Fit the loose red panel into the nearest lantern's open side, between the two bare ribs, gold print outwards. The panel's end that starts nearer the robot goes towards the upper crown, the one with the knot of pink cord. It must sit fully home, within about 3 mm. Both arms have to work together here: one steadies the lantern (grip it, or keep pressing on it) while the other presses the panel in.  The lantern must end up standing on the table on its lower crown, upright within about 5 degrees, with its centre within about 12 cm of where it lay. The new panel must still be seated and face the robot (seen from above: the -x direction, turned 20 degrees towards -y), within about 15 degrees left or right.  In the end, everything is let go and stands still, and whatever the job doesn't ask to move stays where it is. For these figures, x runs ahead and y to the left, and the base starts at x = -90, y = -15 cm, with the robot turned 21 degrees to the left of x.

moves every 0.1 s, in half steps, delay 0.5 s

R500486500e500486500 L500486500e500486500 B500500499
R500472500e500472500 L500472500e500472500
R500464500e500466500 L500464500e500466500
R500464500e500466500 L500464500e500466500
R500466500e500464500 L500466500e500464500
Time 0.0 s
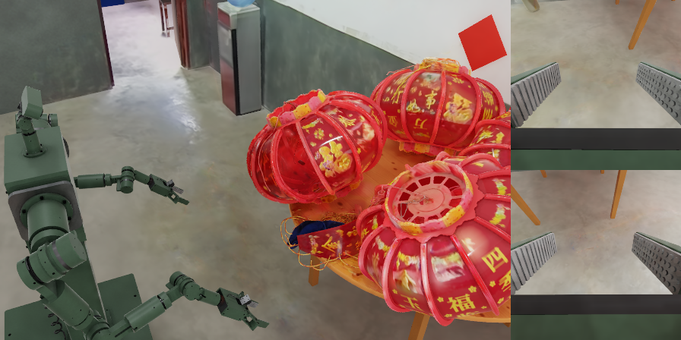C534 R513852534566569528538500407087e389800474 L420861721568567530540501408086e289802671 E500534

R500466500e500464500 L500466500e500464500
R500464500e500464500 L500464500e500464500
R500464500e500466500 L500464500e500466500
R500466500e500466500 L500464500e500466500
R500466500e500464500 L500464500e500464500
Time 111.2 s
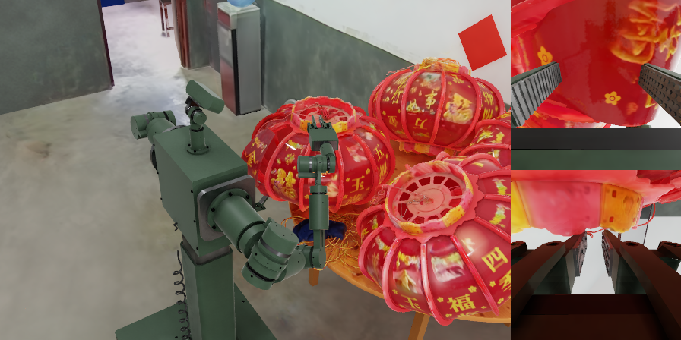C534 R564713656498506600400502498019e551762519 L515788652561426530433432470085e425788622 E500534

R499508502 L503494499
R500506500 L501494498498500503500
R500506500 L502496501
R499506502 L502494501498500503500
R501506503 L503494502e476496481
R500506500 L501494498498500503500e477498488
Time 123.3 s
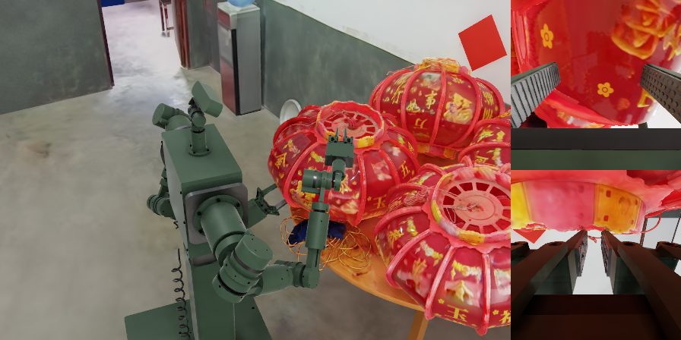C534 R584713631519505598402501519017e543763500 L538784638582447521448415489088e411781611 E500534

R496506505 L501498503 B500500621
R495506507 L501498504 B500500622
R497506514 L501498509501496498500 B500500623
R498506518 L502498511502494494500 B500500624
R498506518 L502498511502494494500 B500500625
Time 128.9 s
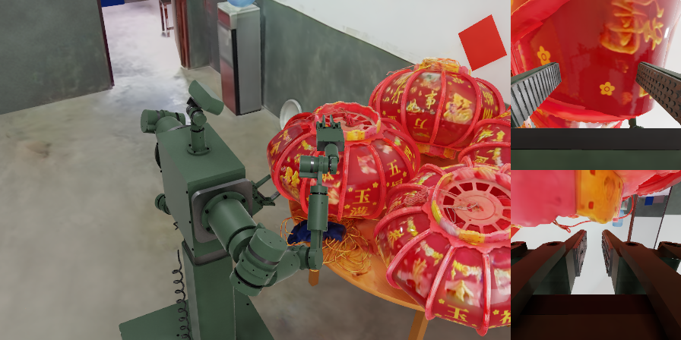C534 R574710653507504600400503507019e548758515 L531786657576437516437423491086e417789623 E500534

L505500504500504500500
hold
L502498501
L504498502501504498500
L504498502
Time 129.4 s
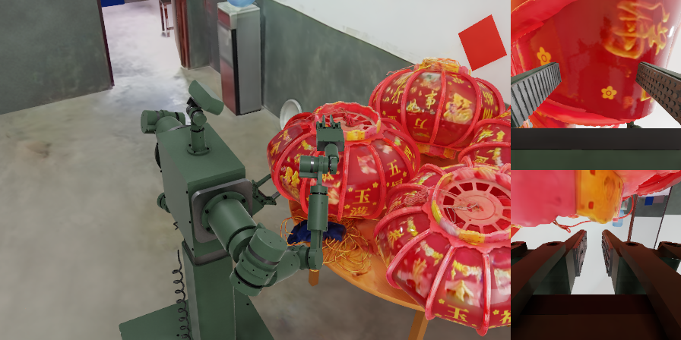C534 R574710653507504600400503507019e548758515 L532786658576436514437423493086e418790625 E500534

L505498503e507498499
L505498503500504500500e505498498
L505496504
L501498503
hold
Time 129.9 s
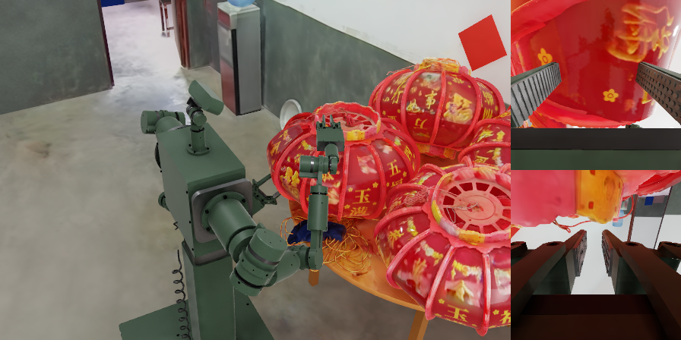C534 R574710653507504600400503507019e548758515 L533786659576436512436423494086e419790627 E500534

hold
hold
hold
L500496500
L500494500
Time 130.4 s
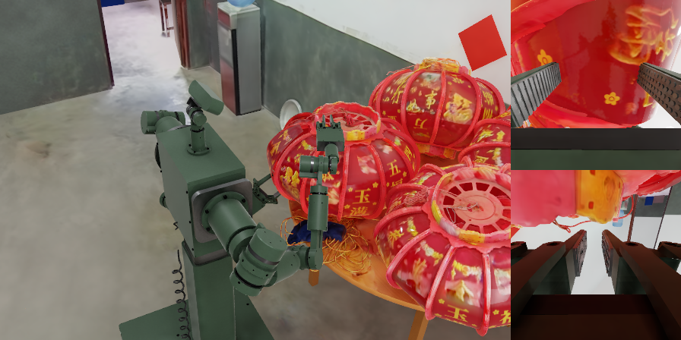C534 R574710653507504600400503507019e548758515 L534786659576436511436423495086e419790627 E500534

L500494500498502504500
L500492500
L498492499501500503500
L498494499
L499496497
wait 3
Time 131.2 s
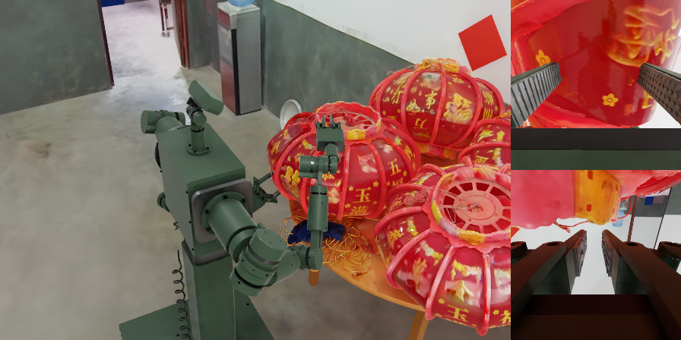C534 R574710653507504600400503507019e548758515 L534784659578438510438422495086e417790626 E500534

hold
L497498501
L496496500
L494494499499500502500
L494492499
L494492499
L496494500499500502500
hold
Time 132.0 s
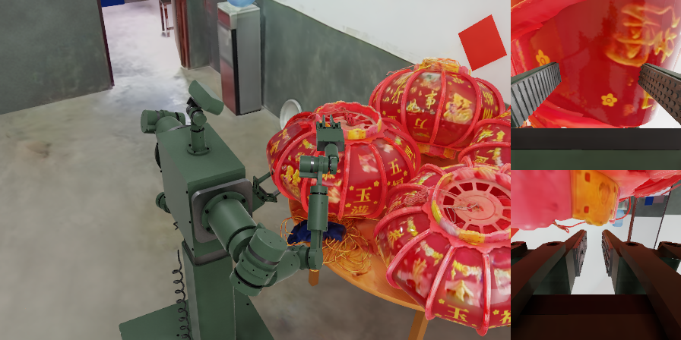C534 R574710653507504600400503507019e548758515 L533784659578438510438422496086e415789624 E500534

hold
hold
hold
hold
hold
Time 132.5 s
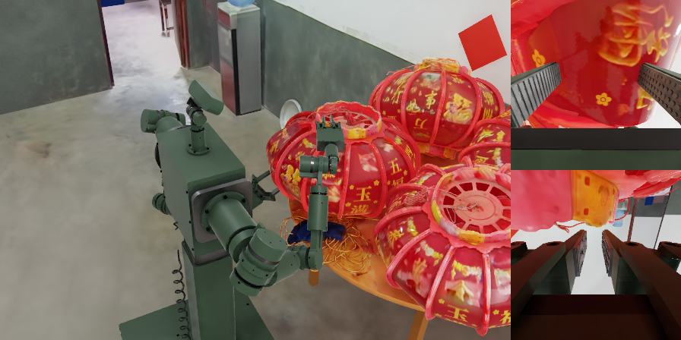C534 R574710653507504600400503507019e548759515 L532782659579439511439421496086e413789623 E500534

R500502500
R500504500
R500504500
R500504500
R500504500
R500504500
R500506500
R500504500
R500504500e511498492
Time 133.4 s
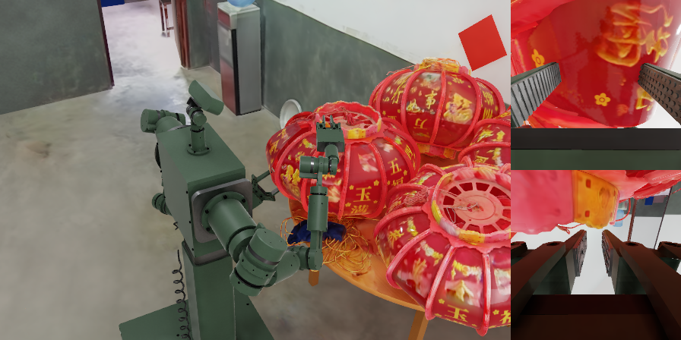C534 R574711653507504600400503507019e547759514 L532782659579439511439421496086e413789623 E500534

R500504500e511498492
R500504500
R500504500
R500506500
R500506500
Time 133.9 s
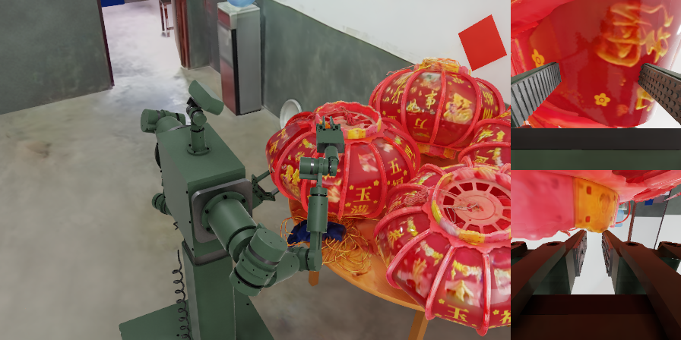C534 R574712653507504600400503507019e547760514 L532782659579439511439421496086e413789623 E500534

R502504501
hold
hold
hold
hold
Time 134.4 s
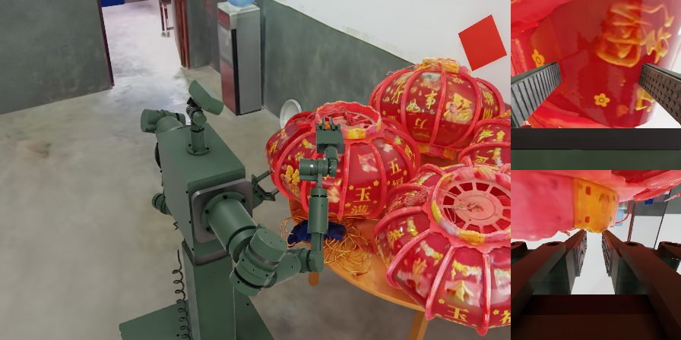C534 R574712653507503600400503507019e548760513 L532782659579439511439421496086e413789623 E500534

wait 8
R500506500
R500508500
R502508501
R502508501
R500510500
R500510500
R502510501
R502508501
R502508501
R502508501
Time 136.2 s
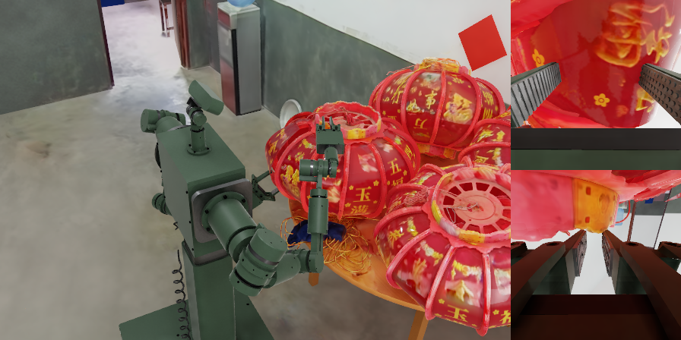C534 R574712653507502600400503507019e548760513 L532782659579439511439421496086e413789623 E500534

R502508501
R502508501
R502508501
R502508501
R502508501
R502508501
R502508501
R502508501
R502508501
R502508501
R502508501 L498500499501500498500
R502508501 L498500499500500496500
R502508501 L500500500502500492500
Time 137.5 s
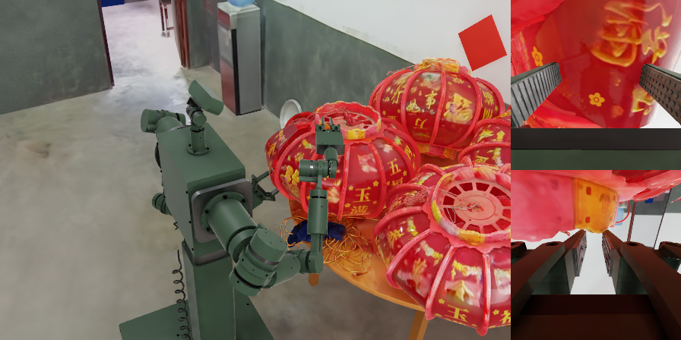C534 R573712653507502600400503507020e548760512 L532782659579439511439421496086e413789623 E500534

R502508501 L498500499502500486500
R502508501 L497500501502498483500
R502508501 L497500501502498483500
R502508501 L497500501501500485500
R502508501 L498498504502500486500
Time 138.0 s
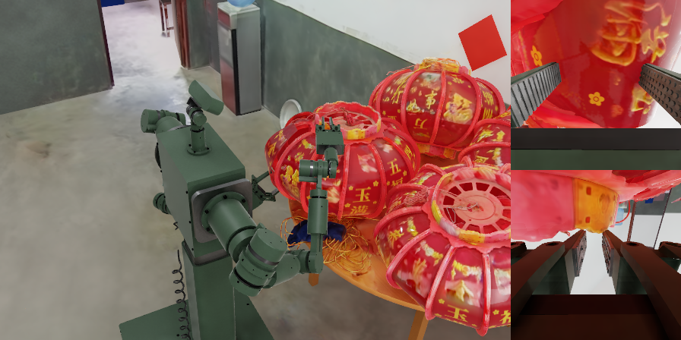C534 R573712653507502600400503507020e548760512 L532782659575435510435424496086e418790626 E500534

R502508501 L498498504502500487500
R502508501 L501498503502500492500
R502508501 Le520496505
R502508501 Le507496495
R502508501 L497498501
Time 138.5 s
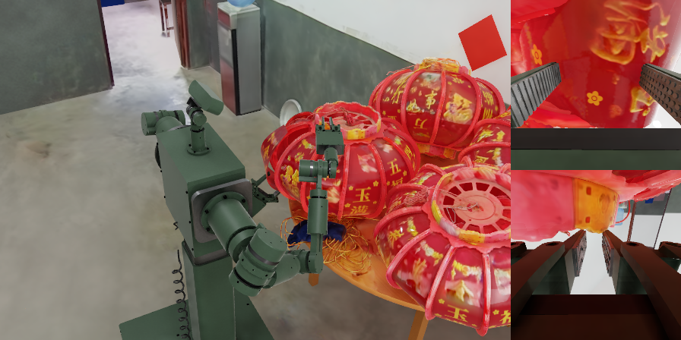C534 R573712653507502600400503507020e548760512 L531783658566426509426433494086e427791634 E500534

R502508501 L497498501
R502508501
R502508501
R502508501
R502508501
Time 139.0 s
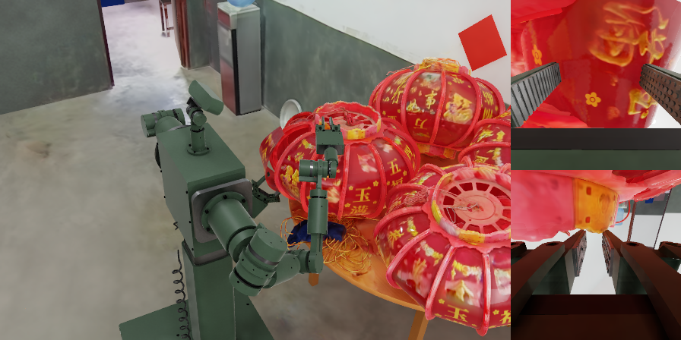C534 R573712653507502600400503507020e548760512 L531783659564424509424436494086e434790638 E500534

R502508501
R502508501
R502508501
R502508501
R502508501
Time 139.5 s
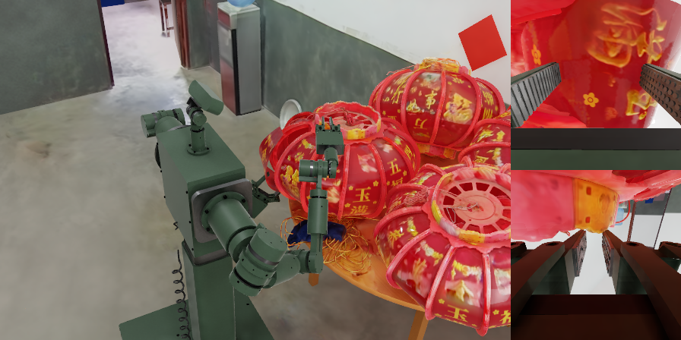C534 R573712653507503600400503507020e548760513 L531783659564423509424436494086e434790638 E500534

R501496498
R502484496
R503476495
R493478488
R484486483498498499500
R484488483
R489488486
R485496484499500497500
R482500482
R482502482498498499500
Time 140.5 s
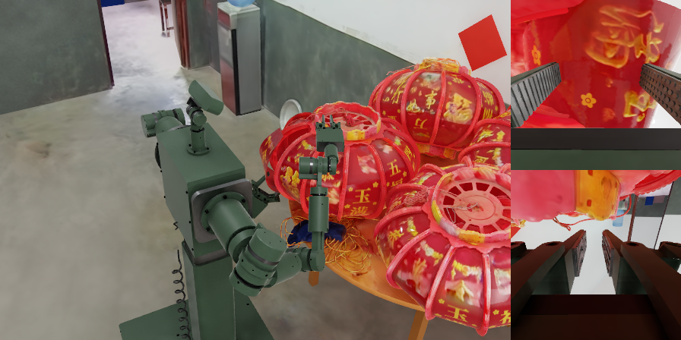C534 R572709650507505600400503507020e549759513 L531783659564423508424436494086e434790638 E500534

R481502480
R481500480498498499500
R482502482
R483508485497500496500
R485514486
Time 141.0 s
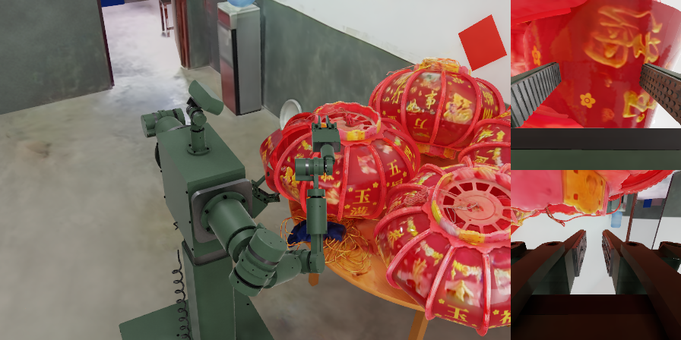C534 R567707645506506600400505506020e549760511 L531783659564423508424436494086e434790638 E500534

R485514486498498499500
R483514485
R483514485496498498500
R483516485
R486516487499498497500
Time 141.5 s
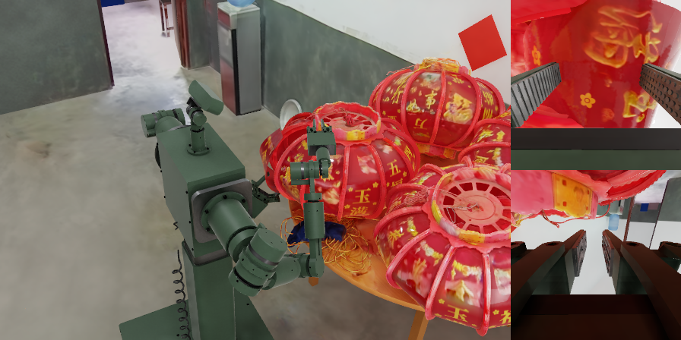C534 R563709641505508600400507505020e548763510 L531783659564423508424436494086e434790638 E500534

R487520489
R486522489498500499500
R486522487496498498500
R488520488
R487520489498498499500
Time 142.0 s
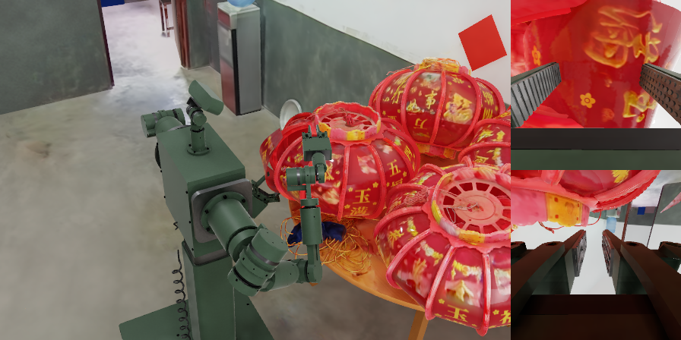C534 R558714636503510599400508503020e546767506 L531783659564423509424436494086e434790638 E500534

R488516492
R491516491497500496500
R487520489
R486520489498498499500
R486520489
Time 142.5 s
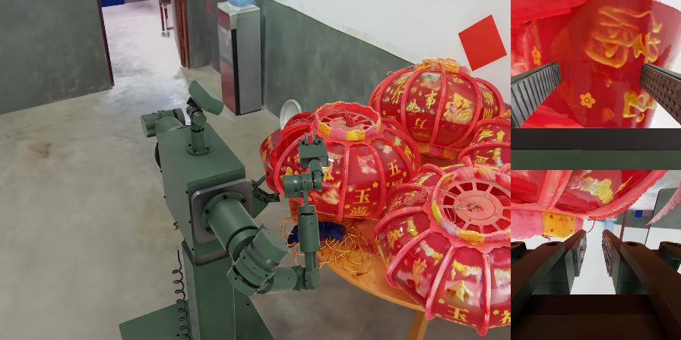C534 R554719633502512599400509501020e544770503 L531783659564423509424436494086e434790638 E500534

R487520489496498498500
R487520489
R494510495e487510496
R494510495
R490514493499500497500
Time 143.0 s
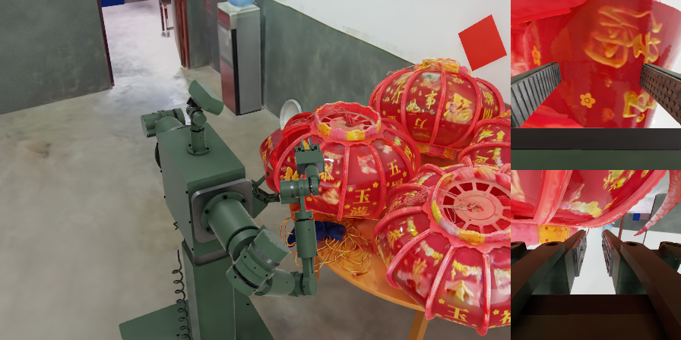C534 R551724630501514599401511500020e542773500 L531783659564423509424436494086e434790638 E500534

R490514493
R493512492498498499500
R493512492
R494510495
R493510497
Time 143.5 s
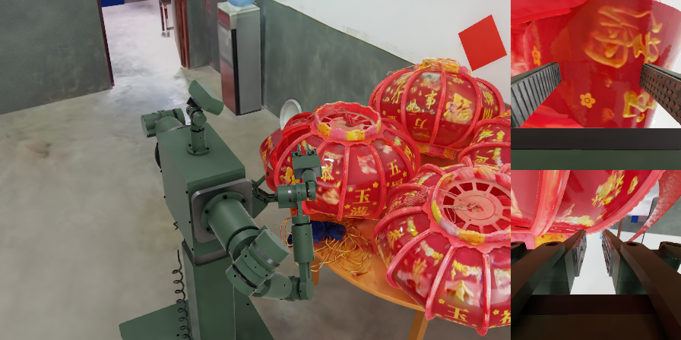C534 R548728628501515599401513499020e540776498 L531783659564423509424436494086e434790638 E500534

R495508496498500499500
R495508496
R495506496
R495506496498498499500
R496506498
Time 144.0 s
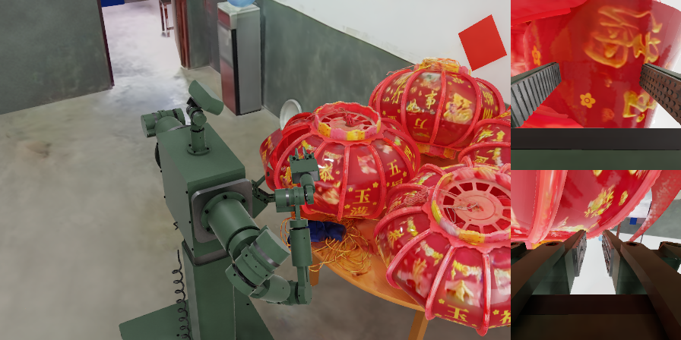C534 R547731627500516599401513498020e539777496 L531783659564423509424436494086e434790638 E500534

R496504498
R496504498
R497504496
R497504496
hold
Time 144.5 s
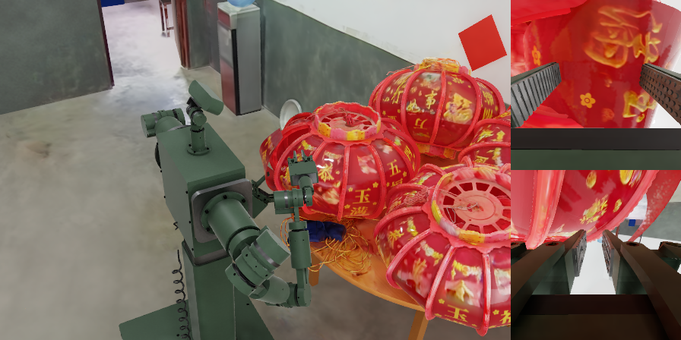C534 R546733626500517598401513497020e538778495 L531783659564423509424436494086e434790638 E500534

R498502499
R496504498
R496504498
R498504499499500497500
R499504497
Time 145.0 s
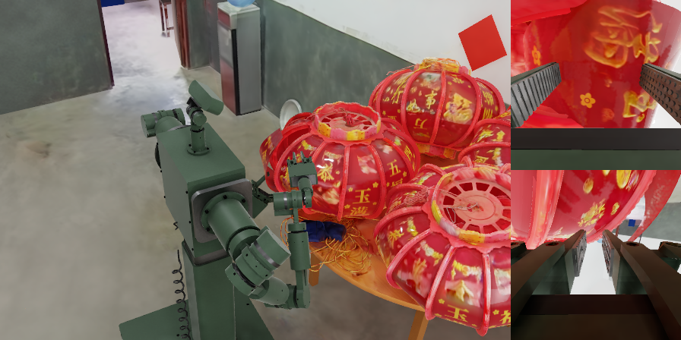C534 R545734625500518598401513497020e537779494 L531783659564423509424436494086e434790638 E500534

R497502496
R496502498
R498504499
hold
hold
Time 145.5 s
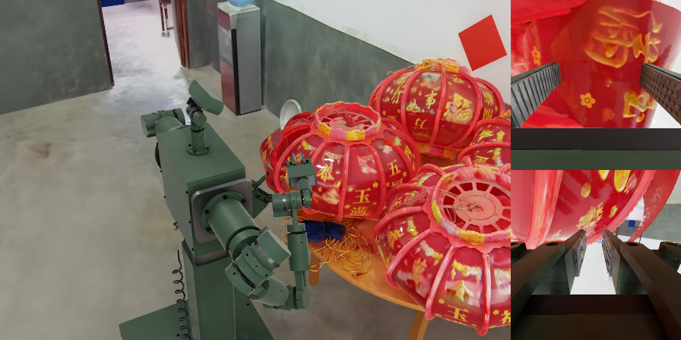C534 R544735624500518598401514497020e537779493 L531783659564423509424436494086e434790638 E500534

hold
hold
L509500500 B496502500
L517498502 B492503500
L519498502 B488505500
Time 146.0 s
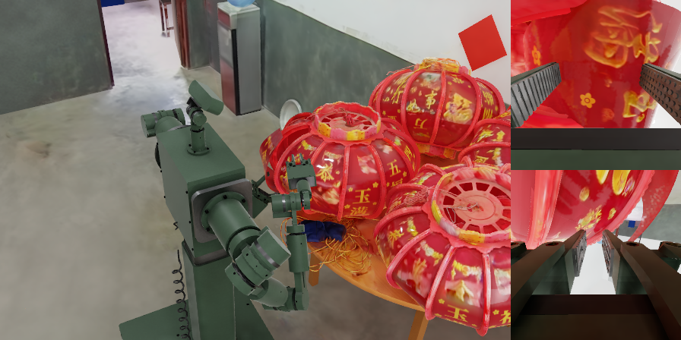C534 R544736624500518598401515497020e536780493 L531783659564423509424436494086e434790639 E500534

L521500501 B485506500
L521498501 B484507500
L521498501 B484507500
L521498501 B484507500
L521498503 B484507500
L519498502 B484507500
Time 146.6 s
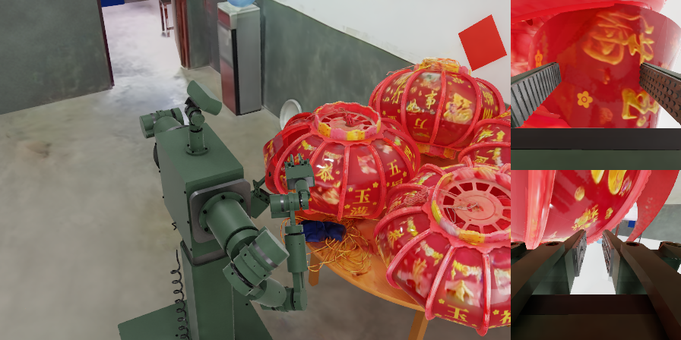C534 R541736624500518598401515497020e534780493 L533783659564423509424436494086e436789642 E500534

L521496501e534486525 B484507500
L513498502 B488506500
L504498502 B493504500
Le495502493
Le492504489
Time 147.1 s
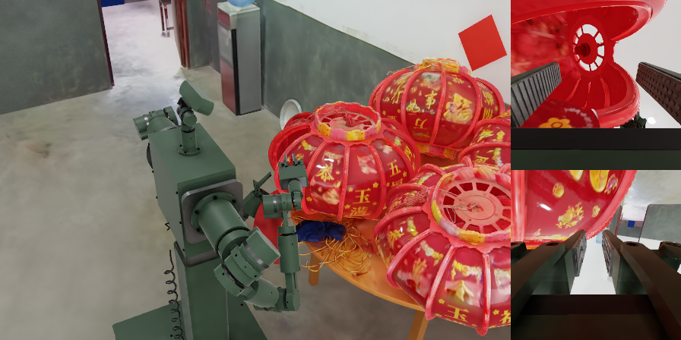C534 R536736624500518598401515497020e529780492 L532783658564423509424436494086e438787647 E500534

Le490504489
Le490504489
Le490504489
Le490504489
Le490504489
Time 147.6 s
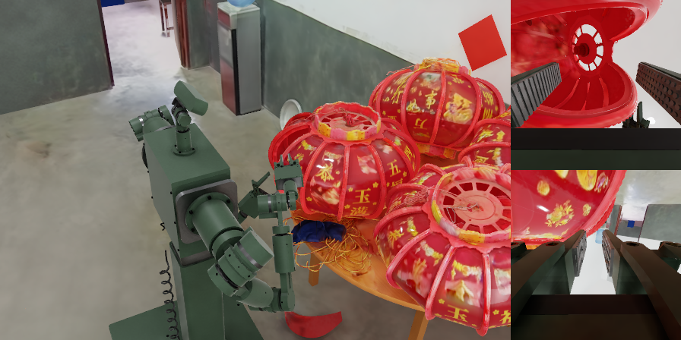C534 R533736623500518598401515497020e526780492 L531783659564423509424436494086e439786650 E500534

Le490504489
Le490504489
Le490504489
Le490504489
Le490504489
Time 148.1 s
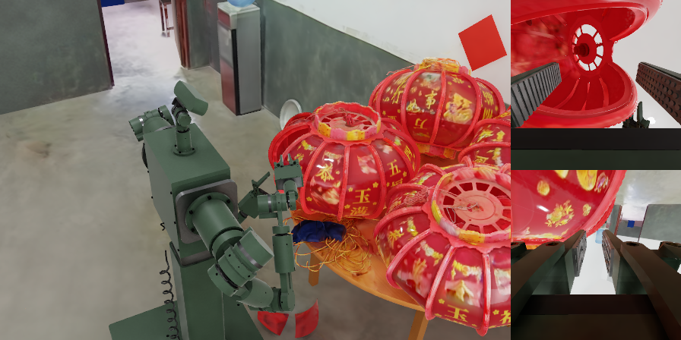C534 R533736623500518598401515497020e526780492 L531783659564423509424436494086e439786650 E500534

Le490504489
Le490504489
Le490504489
Le490504489
Le490504489
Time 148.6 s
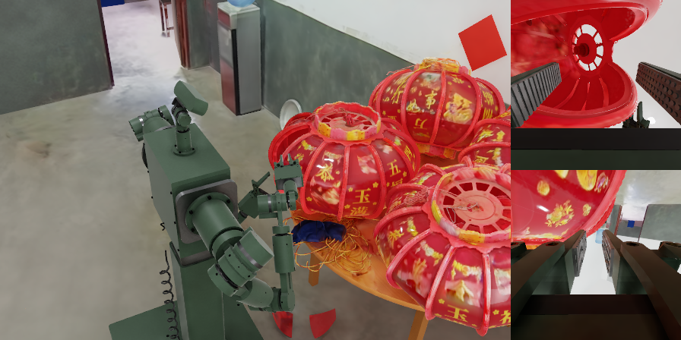C534 R533736623500518598401515497020e526780492 L531783659564423509424436494086e439786650 E500534

Le490504489
Le490504489
Le490504489
Le490504489
Le490504489
